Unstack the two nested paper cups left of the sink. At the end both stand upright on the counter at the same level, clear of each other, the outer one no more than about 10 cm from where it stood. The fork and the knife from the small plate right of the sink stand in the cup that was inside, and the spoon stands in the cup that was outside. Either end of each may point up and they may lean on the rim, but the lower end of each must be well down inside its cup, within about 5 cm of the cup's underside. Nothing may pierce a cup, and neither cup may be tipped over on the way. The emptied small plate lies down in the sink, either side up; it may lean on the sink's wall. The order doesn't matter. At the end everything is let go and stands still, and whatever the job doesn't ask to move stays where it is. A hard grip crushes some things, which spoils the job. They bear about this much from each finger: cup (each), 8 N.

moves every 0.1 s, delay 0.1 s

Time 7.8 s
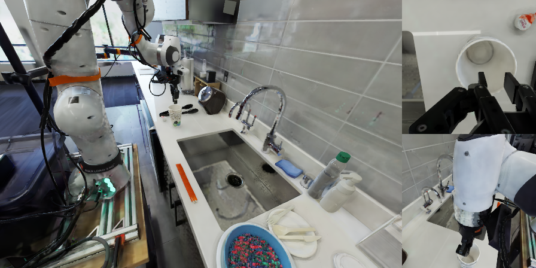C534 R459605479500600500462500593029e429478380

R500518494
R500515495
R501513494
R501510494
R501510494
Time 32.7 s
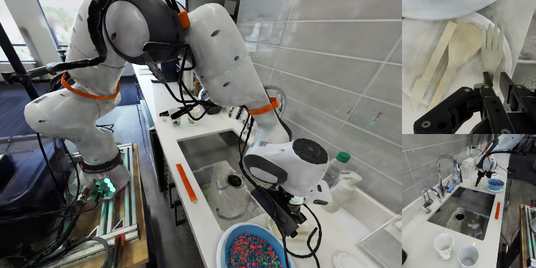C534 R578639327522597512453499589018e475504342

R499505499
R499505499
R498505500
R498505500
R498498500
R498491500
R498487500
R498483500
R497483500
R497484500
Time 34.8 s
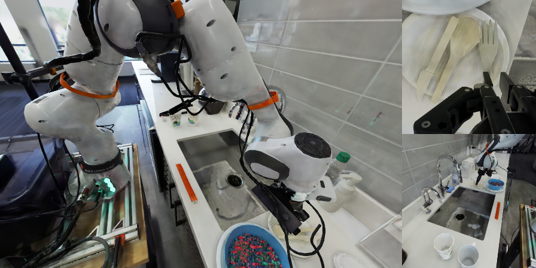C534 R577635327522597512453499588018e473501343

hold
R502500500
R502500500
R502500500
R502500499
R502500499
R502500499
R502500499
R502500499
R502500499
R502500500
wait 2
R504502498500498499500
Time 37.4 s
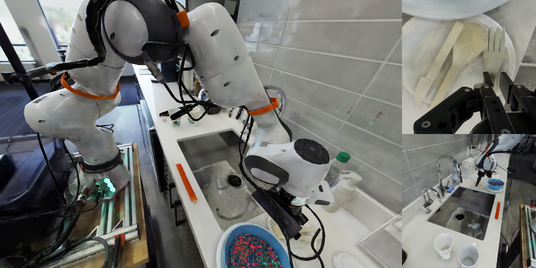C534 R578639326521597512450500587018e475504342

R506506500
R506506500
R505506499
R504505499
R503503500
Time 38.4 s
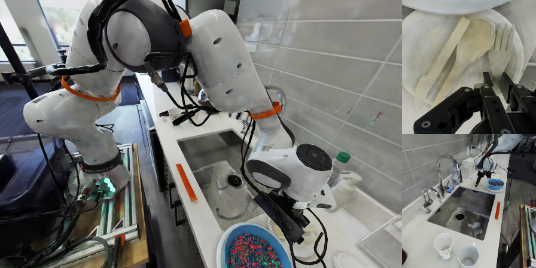C534 R580641326522597514448500586018e477506340

R499498500
R499498500
R498498500
R498498500
R498498500
R498498500
R498498500
R498498500
R498498500
R498499500
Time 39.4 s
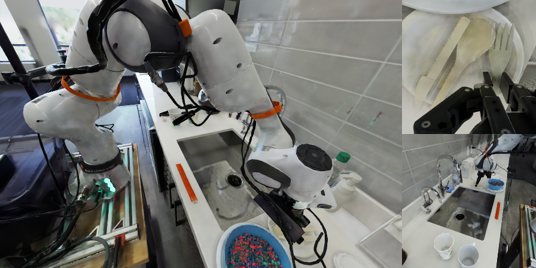C534 R580640326522597514449500586018e477506340

R498500501
R497500501
R497500501
R497500501500500501481
R498500501500500500481
R498500500500500500484
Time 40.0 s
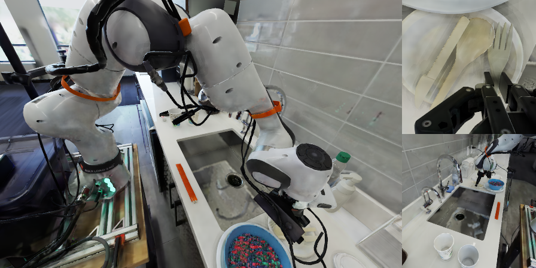C534 R580640326522597514449500586011e476506340

R499500500500500500489
R499500500499500500489
R500500500499500500489
hold
hold
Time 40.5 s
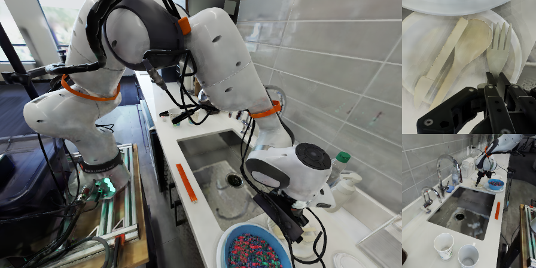C534 R579640326522597513448500586011e476506340

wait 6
R498496504
R496491508
R494482510
R493473511
R485464517501503502490
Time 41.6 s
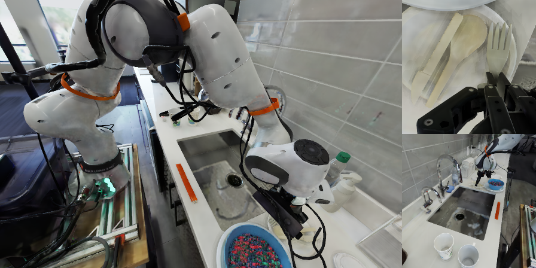C534 R579637328523597513448501586011e474503342

R477459522502506504490
R467463528503508508490
R461469531504510510490
R457475532504511511490
R465484523503509509490
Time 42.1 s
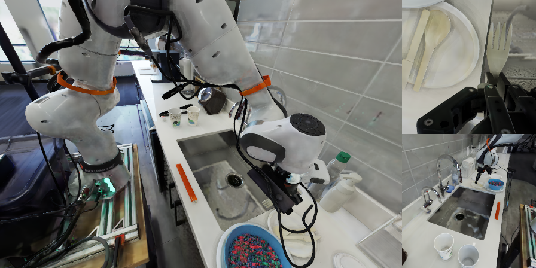C534 R571625338519597514457495590011e466493347

R465486522503509509490
R464486522503510510490
R462484526503511511490
R470485521502508509490
R469483522503508509490
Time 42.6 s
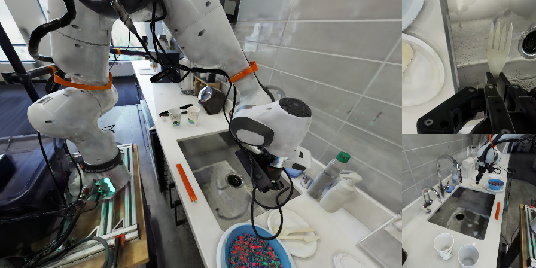C534 R560620347511598517470487594011e458487351

R467482523503509509490
R463481526503511510490
R471484521502509508490
R470483523502509509490
R469482525503510510490
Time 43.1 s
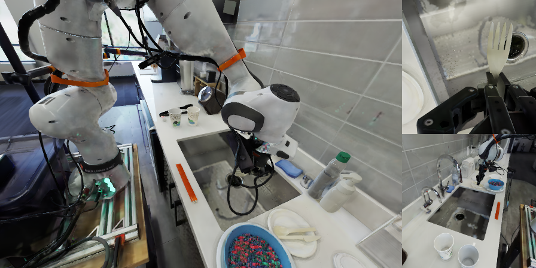C534 R550615356505598520483481597011e451482354

R466481528503511511490
R474484522502508508490
R474483525502509508490
R473483528503510509490
R470482533504511510490
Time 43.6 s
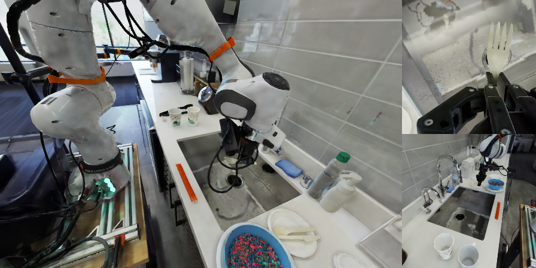C534 R540610366497597524497476597011e443478356

R477484527503509508490
R478484531504509508490
R478483534504511509490
R475482540505512510490
R481484532504510508490
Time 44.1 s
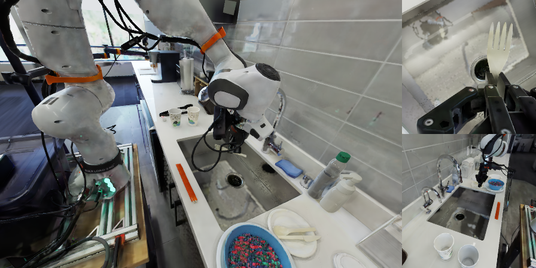C534 R531606377491596528511473596011e437476357

R481484534504510508490
R481484536504511508490
R479483541505512510490
R483485534504509508490
R484485535504510508490
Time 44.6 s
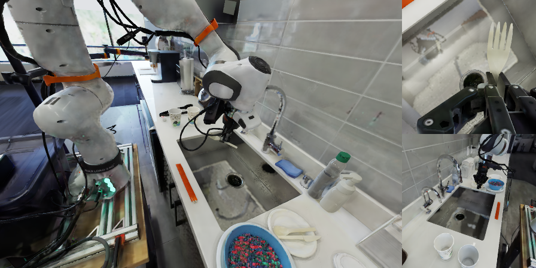C534 R523602389486593533526471592011e432474359

R484484538504511509490
R482483543505512510490
R486485535504509508490
R486486536504510508490
R485486539504511509490
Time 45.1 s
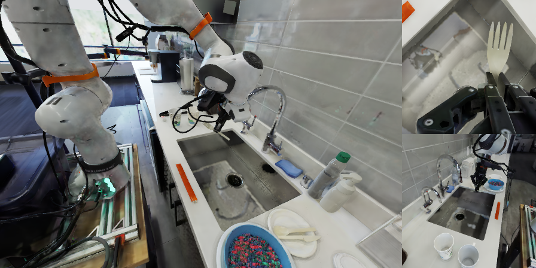C534 R518598402483591539539470587011e429474360

R483485544505512510490
R486486536504509508490
R486487537504509508490
R486487540504510509490
R484486545505512510490
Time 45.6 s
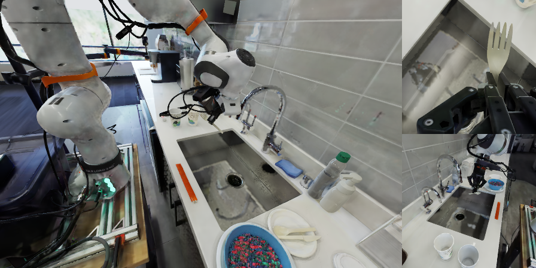C534 R512595415480587545553471580011e426473361

R487488537504509509490
R487489538504509509490
R487489541504510509490
R486489546505512510490
R489490538503509508490
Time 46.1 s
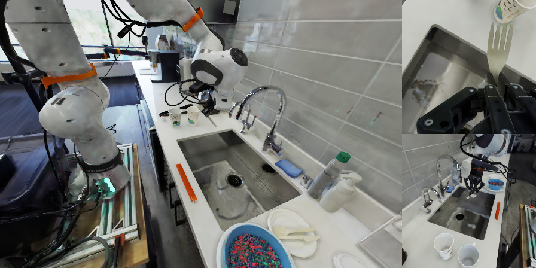C534 R507593429477583552565473571011e425473363

R489492539503510508490
R491493542504511508490
R490493547504513509490
R493495538503510507490
R493497540503510508490
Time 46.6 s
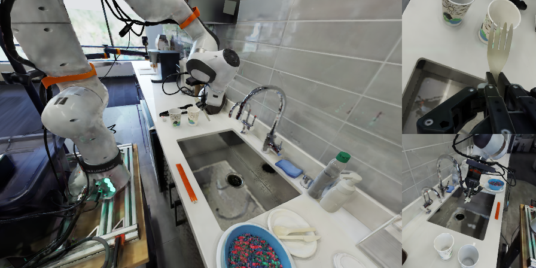C534 R501591443476578558576478561011e425473364

R493498544504511508490
R492499550504512509490
R495501541503509508490
R494502543503509509490
R496501546504511509490
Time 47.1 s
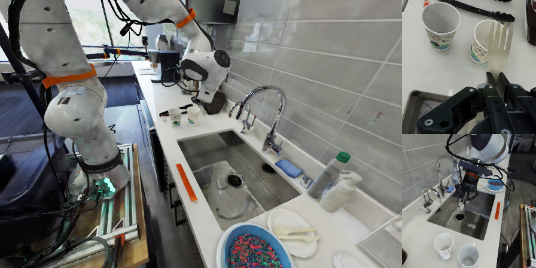C534 R496590455477575563584482551011e425474367

R495500553505512510490
R498500545504509508490
R498499548505509509490
R499498552505511510490
R499498553505511510490
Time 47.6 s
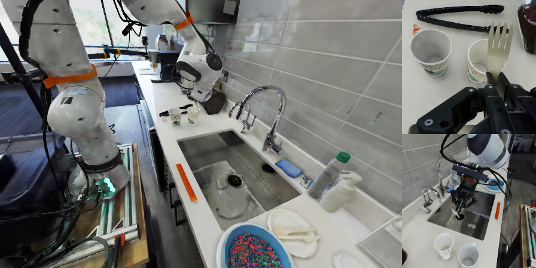C534 R492591468480570568591488539011e426474369

R498499553505510509490
R498499551505509509490
R500498547505508508490
R503498537504506507490
R504497534504505506490
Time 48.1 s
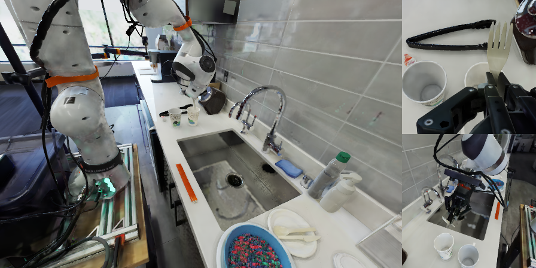C534 R488591480482567572595494529011e429476373

R504497531504505506490
R504497531504505505490
R503497530504504505490
R503497529503504504490
R504496528503504504490
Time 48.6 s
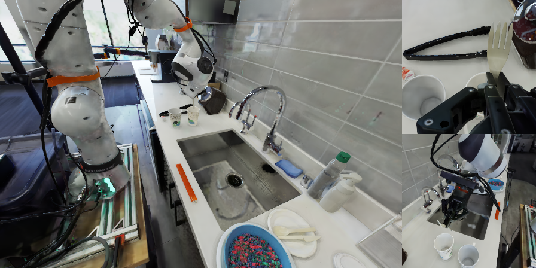C534 R487592485483565574597497525011e431476375

R504496527503503504490
R503496528504503505490
R504496525504503504490
R505497522503502504490
R505497520503502503490
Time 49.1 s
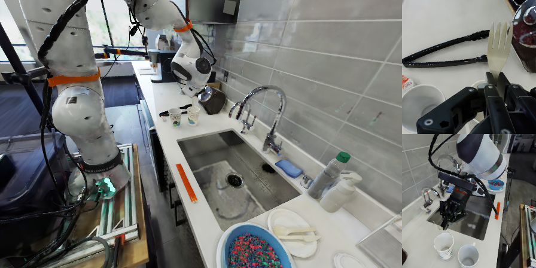C534 R486592488484564575597499522011e432477376

R506496519503501503490
R505496518503501503490
R505496518503501502490
R505497516502501502490
R504498511
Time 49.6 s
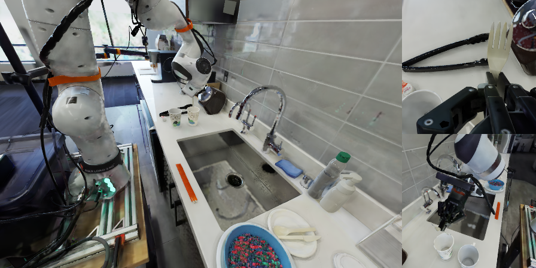C534 R487591491483562576598500521011e433477377

R503500506
R502500501
hold
R500499497
R500498497
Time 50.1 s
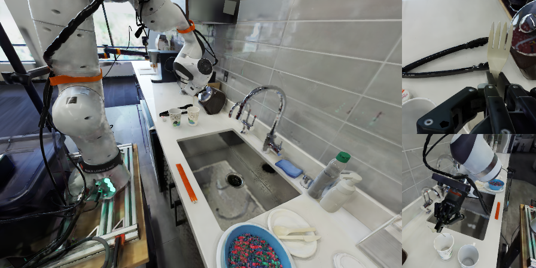C534 R488591493483562577598501521011e435478378

R499498497
R499498497
R499498498
R498498498
R498499498
R498499498
R499499497
R499499497
R499500497
R498501497
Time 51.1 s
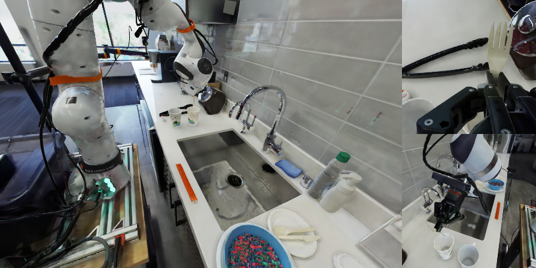C534 R488590493484562577598500521011e435478378

R498501497
R498501498
hold
hold
hold
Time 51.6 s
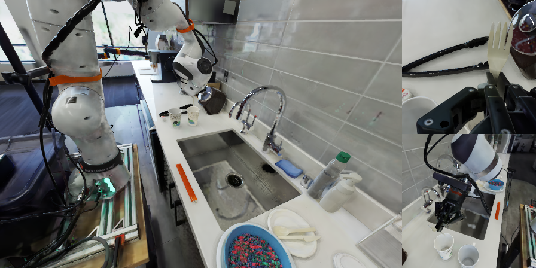C534 R488591492483562577598501521011e435478378

hold
R499509500
R498518500
R498533500
R500545503
R502541505
R503542507
R505539509
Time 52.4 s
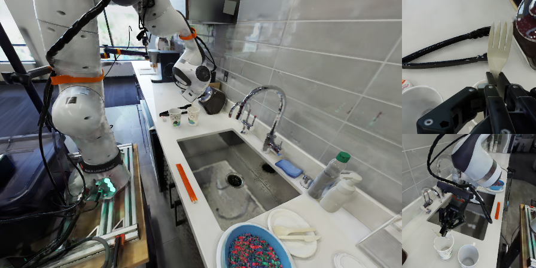C534 R485602490482563576598502521011e439480380

R506535511
R508526512
R508524513
R508521513
R508520512
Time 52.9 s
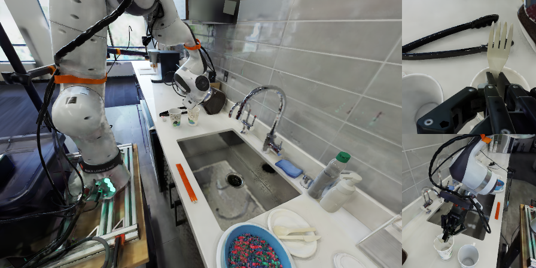C534 R485610489482563576598502522011e444484383

R508520511
R508518511
R508518511
R508517511
R508518510
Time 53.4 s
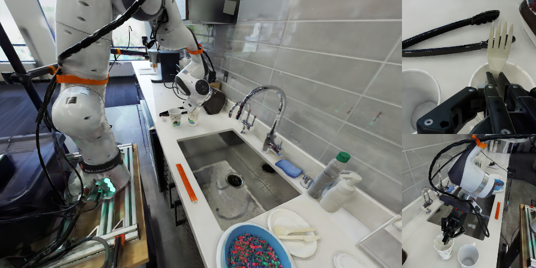C534 R485614490482563576598502522011e447486384

R507516510
R507514510
R508511510
R508509510
R508508509
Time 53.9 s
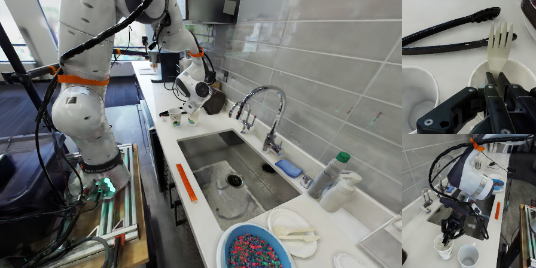C534 R485616490482563576598502522011e449487385

R507508509
R506509508
R504507506
R502505503
R501501501
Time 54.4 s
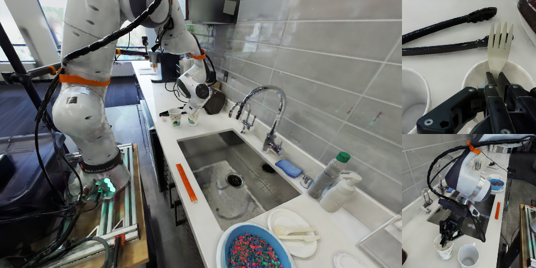C534 R487618492483562577598501521011e451489387

hold
R500497499
R499497499
R499497498
R499498498
R499498498
R499498498
R499498498
R499498498
R499498498
R499498498
R498498498
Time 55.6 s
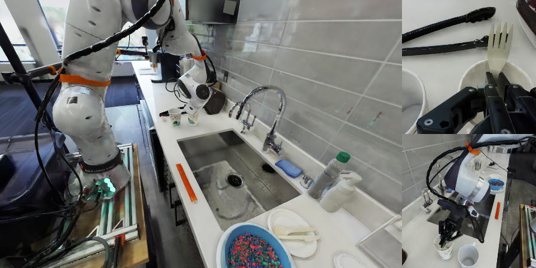C534 R488618493483562577598500521011e451489387

R498499498
R497500498
R498500498
R498500499
hold
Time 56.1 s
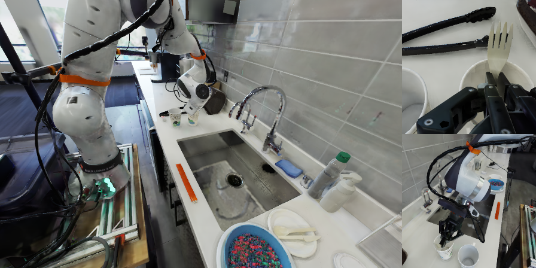C534 R487618492483562577598500521011e451489387

hold
hold
hold
R500500501500500501519
R500500501500500501519
R500500501501500500519
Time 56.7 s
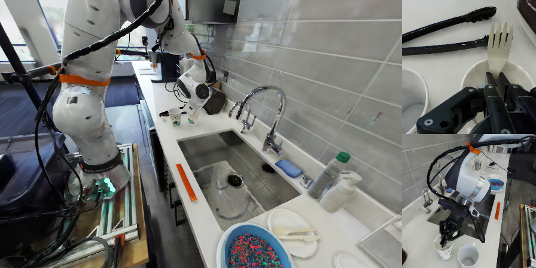C534 R487618492483562577598501521020e451489387

R500500501501499500509
hold
hold
hold
hold
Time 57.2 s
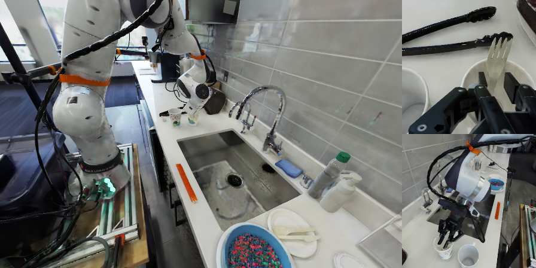C534 R487618492483562577598501521029e451489387

hold
hold
hold
hold
hold
